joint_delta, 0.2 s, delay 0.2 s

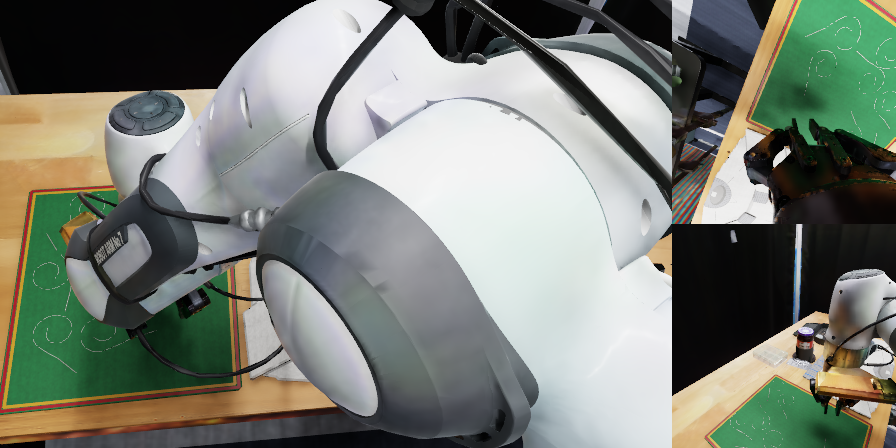R joints 37 21 0 -128 1 151 95, 432 330 62, -1 1 -100, 86 51 0, 23. Camera -8 214 856, 57 -10 -81, -6 -100 8

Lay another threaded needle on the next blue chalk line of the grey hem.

R560550488544490503638499
